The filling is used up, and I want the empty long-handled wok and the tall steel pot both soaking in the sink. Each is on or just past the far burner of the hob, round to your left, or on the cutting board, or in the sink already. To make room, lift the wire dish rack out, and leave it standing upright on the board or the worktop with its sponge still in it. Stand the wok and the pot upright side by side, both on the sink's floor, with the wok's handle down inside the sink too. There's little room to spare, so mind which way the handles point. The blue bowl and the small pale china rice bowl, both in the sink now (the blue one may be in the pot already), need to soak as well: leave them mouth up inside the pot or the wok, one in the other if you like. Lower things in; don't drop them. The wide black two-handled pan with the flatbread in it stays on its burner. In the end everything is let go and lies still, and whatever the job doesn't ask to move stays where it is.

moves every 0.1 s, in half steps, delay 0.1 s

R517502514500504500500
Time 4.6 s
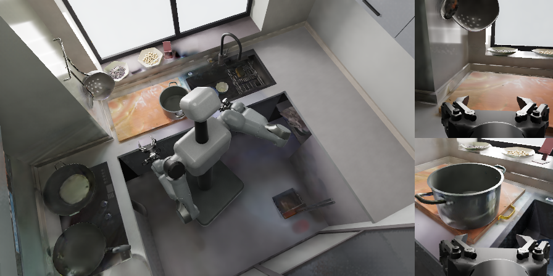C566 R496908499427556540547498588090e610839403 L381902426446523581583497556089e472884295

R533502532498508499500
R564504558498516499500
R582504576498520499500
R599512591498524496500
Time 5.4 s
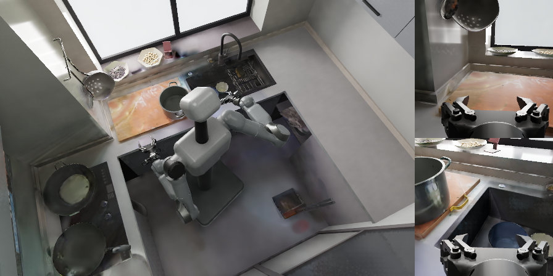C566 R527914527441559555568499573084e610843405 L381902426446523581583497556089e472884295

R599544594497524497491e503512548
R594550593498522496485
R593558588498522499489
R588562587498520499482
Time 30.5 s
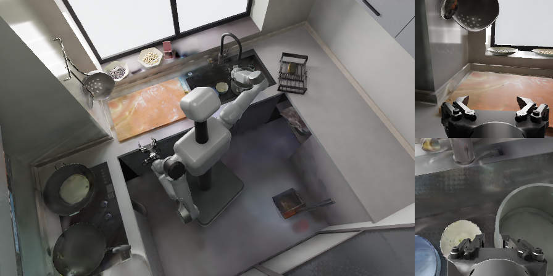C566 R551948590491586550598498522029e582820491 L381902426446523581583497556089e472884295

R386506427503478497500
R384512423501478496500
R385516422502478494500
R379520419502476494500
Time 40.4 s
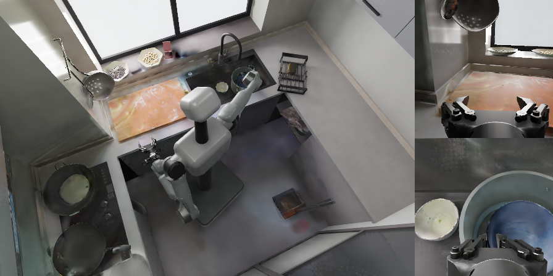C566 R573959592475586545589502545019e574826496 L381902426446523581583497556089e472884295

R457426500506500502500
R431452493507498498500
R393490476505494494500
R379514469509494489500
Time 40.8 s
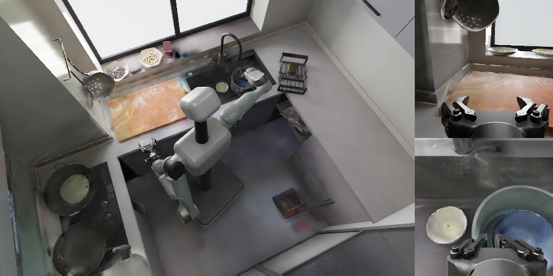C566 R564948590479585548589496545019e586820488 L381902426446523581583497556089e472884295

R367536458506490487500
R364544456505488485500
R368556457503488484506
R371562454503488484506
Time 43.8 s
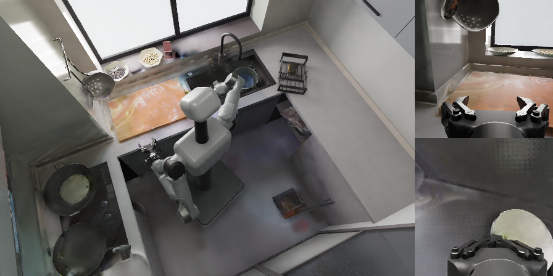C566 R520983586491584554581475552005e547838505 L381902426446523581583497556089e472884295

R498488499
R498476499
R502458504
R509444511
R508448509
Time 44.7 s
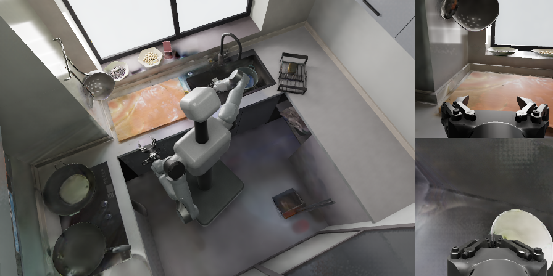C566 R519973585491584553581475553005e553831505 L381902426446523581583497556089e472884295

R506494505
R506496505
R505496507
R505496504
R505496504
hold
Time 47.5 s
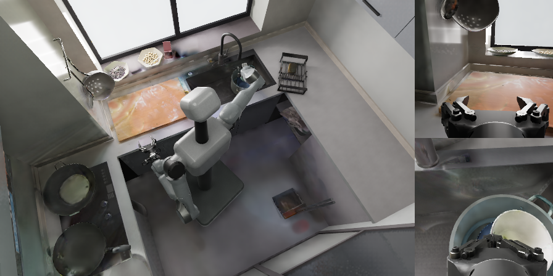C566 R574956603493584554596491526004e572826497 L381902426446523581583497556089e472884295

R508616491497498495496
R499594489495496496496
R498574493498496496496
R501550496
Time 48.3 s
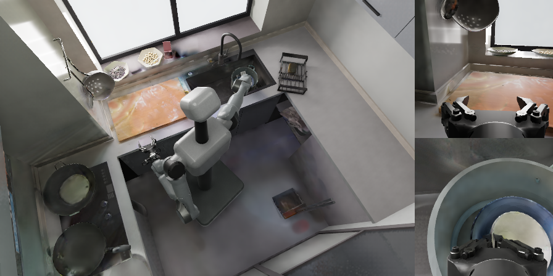C566 R576977603495585553595488528011e556848499 L381902426446523581583497556089e472884295

R497504497
R498504496
R497504497
R497502497
hold
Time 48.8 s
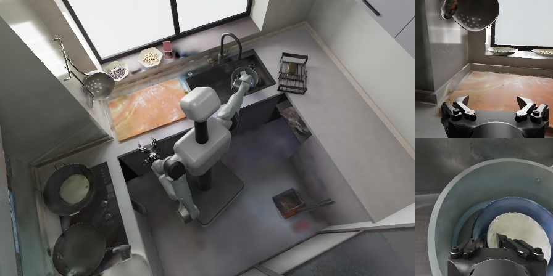C566 R576977602495585553595488528019e556848499 L381902426446523581583497556089e472884295

hold
hold
hold
R502488494
R503474484
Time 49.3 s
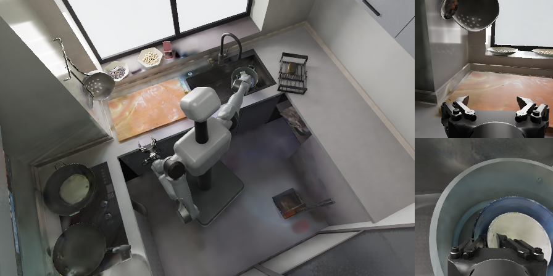C566 R575977602495585553595488528019e557846500 L381902426446523581583497556089e472884295

R498456477499502504500
R494446473498502506500
R475456483492502512493
R454470495486504519493
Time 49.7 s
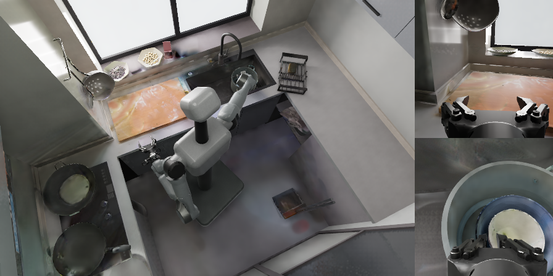C566 R574970596492587549596492528018e563834500 L381902426446523581583497556089e472884295

R438482504480504523489
R430484511481504525492
R436492510487500518490
R449498504492500509495
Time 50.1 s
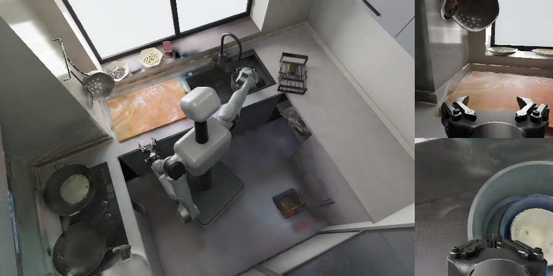C566 R563967596481590539596510526002e562833501 L381902426446523581583497556089e472884295

R453502493496500505500
R451500489
R426500478
R411500471
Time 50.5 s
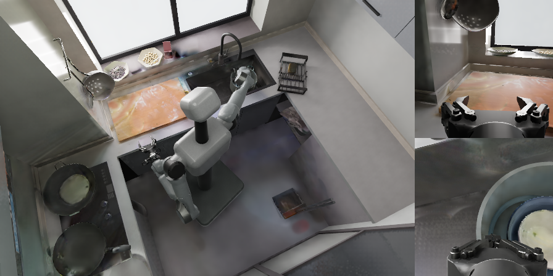C566 R556967595480591537596511525000e561832502 L381902426446523581583497556089e472884295

R395498465498498506500
R388498464498498506500
R387498465499498507500
R388498464499498507500
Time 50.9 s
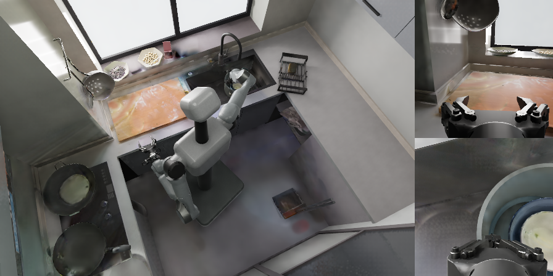C566 R538967588480591537596511525000e563827502 L381902426446523581583497556089e472884295

R391498461
R388498461
R385498461
R382498461
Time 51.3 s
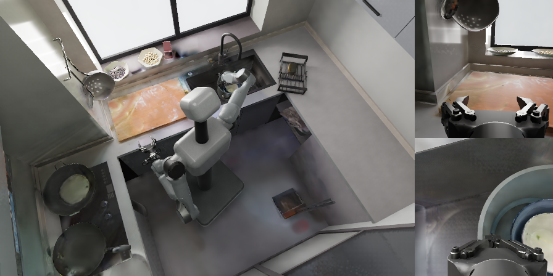C566 R524967583480591537596511524000e562826502 L381902426446523581583497556089e472884295

R384498460
R385498458
R385498458
R385498458
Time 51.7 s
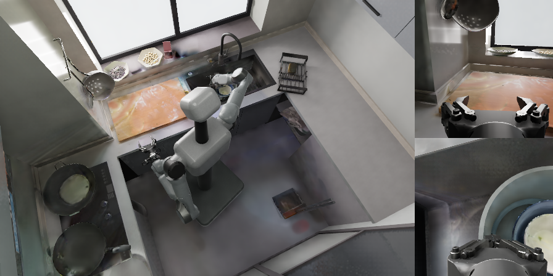C566 R506967576480591537596512524000e557826504 L381902426446523581583497556089e472884295

R385498458
R386498457
R391500458
R397500461
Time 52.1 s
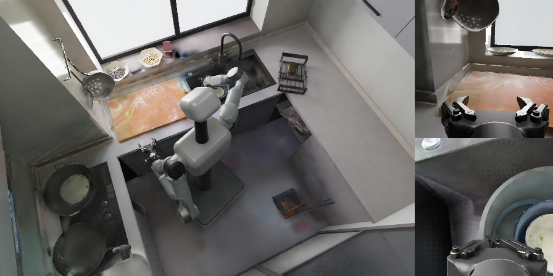C566 R485966569479591537596512524000e548827507 L381902426446523581583497556089e472884295

R418500466
R436500473
R472502486
R495502496
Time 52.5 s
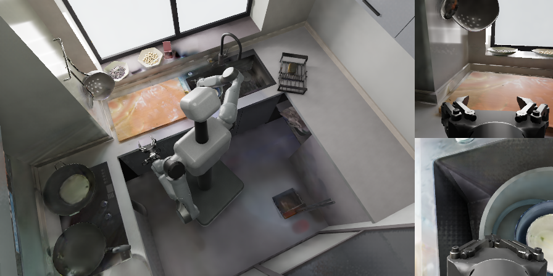C566 R475966566478590537596513525000e543829508 L381902426446523581583497556089e472884295

hold
hold
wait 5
R502484494 L493498481496502502500
R505470488 L484498460490502502500
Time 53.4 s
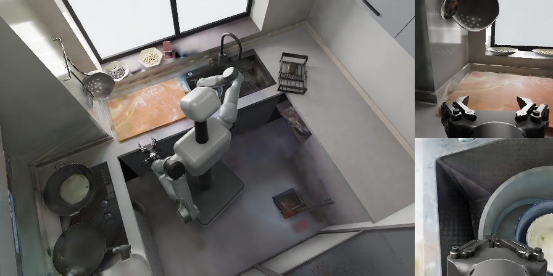C566 R475966565478591536596514526000e544828507 L381902426446524581583497556089e472883294

R509446484 L471496427483504504500
R513428479 L464492405478506504500e474438430
R506400484 L453490383473506506500e475422422
R498380493 L453488377472508508500
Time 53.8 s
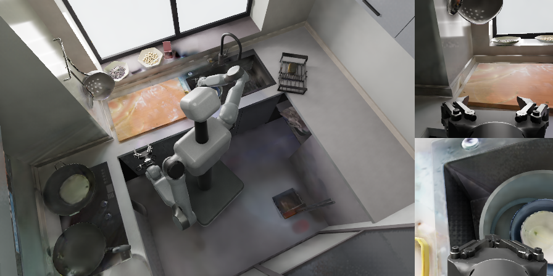C566 R478956561478591535596513526000e552823506 L375901410449533579585506553089e469874283

R483376496503492500514 L450490372471506509500
R479384490507484495508 L451490370471506506500
R472408481509474492517 L454492370471506506500
R465428473510466488511 L451494367469506508500
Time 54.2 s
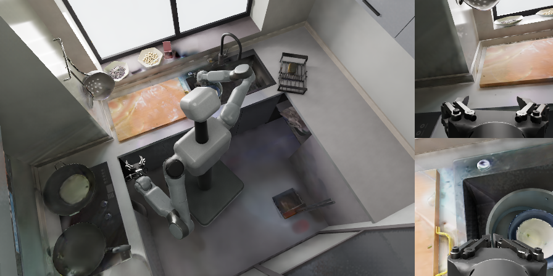C566 R477934558479591536594508534009e561816503 L366899385452546574587519545089e467858271

R470448471509468487519 L454494367471506506500
R470458474508470488513 L452492366471506506500
R476472479508476491513 L455494363471504506495
R482480484505482494507 L458494363469504508495
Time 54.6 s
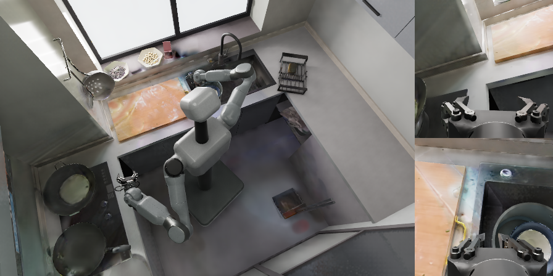C566 R472924554479591537584497554028e562813503 L358897358454559566589531534089e467844266

R491492489501492496500 L462492364471506506493
R494496498 L462492364471506506500
L465492361471506506494
L469492362471506506500
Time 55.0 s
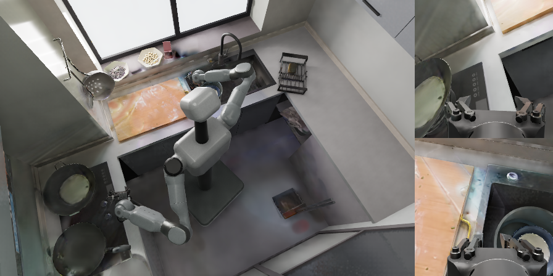C566 R471922552479591537581494559033e561812503 L351895331454569555588542521082e468834263

Re493484502 L470492360471504506493
Re493482502 L475492361472504505494
L479490360470506503491
L482490360469506505493
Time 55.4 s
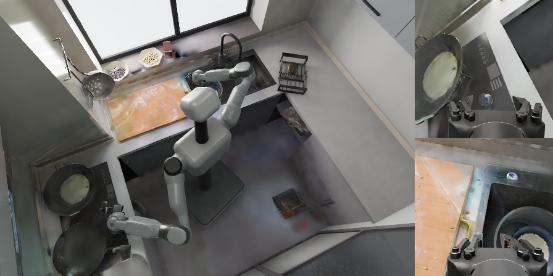C566 R471922552480591537581494559033e561811503 L345894304453578543587549507074e467827262

L486490361471506506489
L490492362472506505491
L493492359472504505487
L494490360473504506491
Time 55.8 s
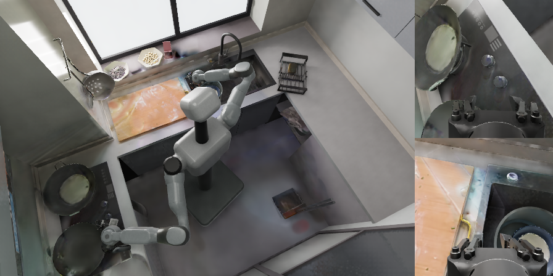C566 R470922552480591537581494559033e560811503 L343892276452583528585552491061e467822261

Re494486500 L494490360473506506487
Re494484500 L496490359472504505491
L494496360472504505487
L495500363473506506491
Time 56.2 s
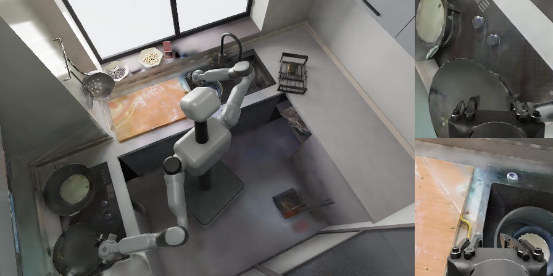C566 R470922552480591537581494559033e560809503 L342890248449585513582552475047e466819261

L493514383478504504489
L492528403482502503493
L488538447490502502500
L488544477
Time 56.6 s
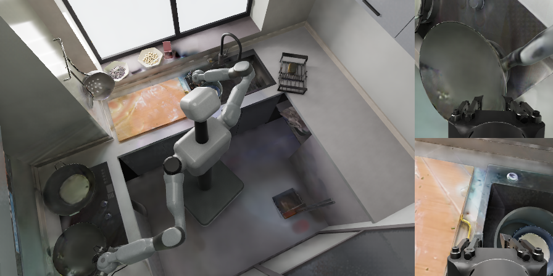C566 R470922552480591537581494559033e560809503 L340893226447585502579550464035e462820260

L493528496e486492498
Re494488500 L497510500e493482499
Re496488499 L504502495
hold
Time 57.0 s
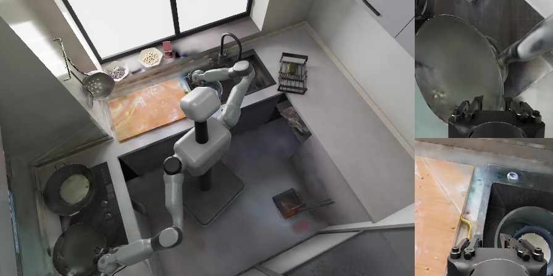C566 R470922552479591537581495559033e559808503 L339898225447585502579550464035e460820260

hold
hold
hold
hold
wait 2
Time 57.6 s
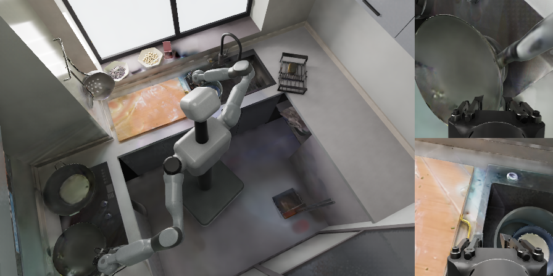C566 R471922552480591537581494559033e559807503 L339898225447585501579550464035e460820260

hold
L503514500
L507528498498498499500
L501546498
L493556502e480502499
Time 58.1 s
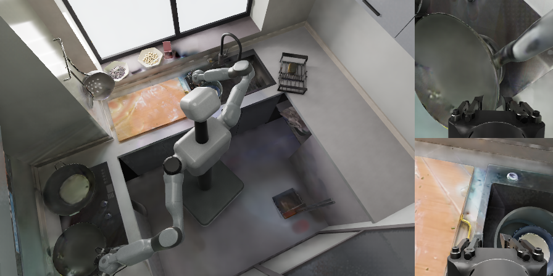C566 R470922552480591537581494559033e559807503 L339902224447585500579549464035e459821260

L479562503e463502497
L474562496
L474548496
L481536497
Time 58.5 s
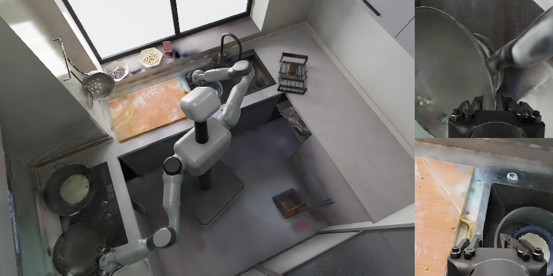C566 R470922552480591537581494559033e559807503 L335913225447585501579549464035e453823260

L491518498498498499465
L497506500500498500465e492492501
L499502502500500500477e496490499
L502500501500500500494
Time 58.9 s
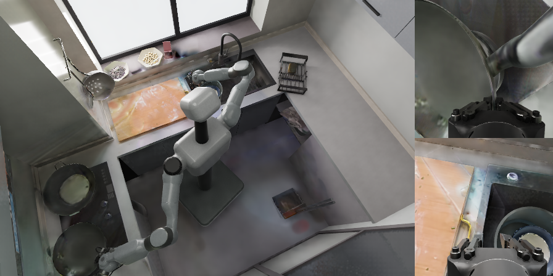C566 R470922552480591537581494559033e559807503 L333917224447585500580549465006e449824260

L499500502500500500494
L499500502500500500494
L499490502
L499480502
L499462502
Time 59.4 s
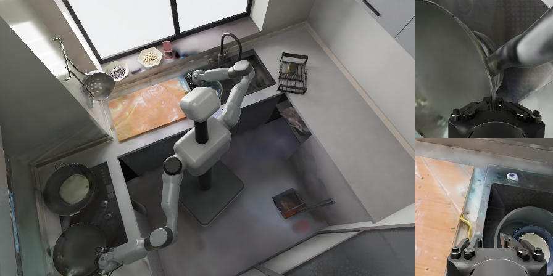C566 R470922552480591537581494559033e559807503 L333916224448586499580548465006e449823260

L493446502
L485446503502500507494e504468498
L482454506502500507494e500474500
L486470504
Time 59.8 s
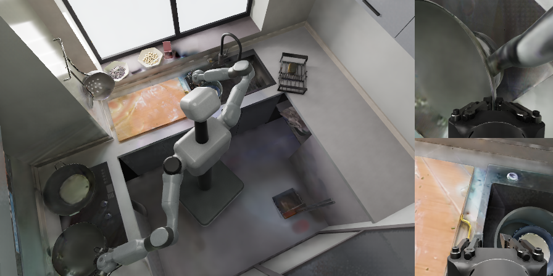C566 R470922552480591537581494559033e559807503 L335909224450586499581547464006e451819260

L486480504
L487484502
L489486501
L487486502
L486486501
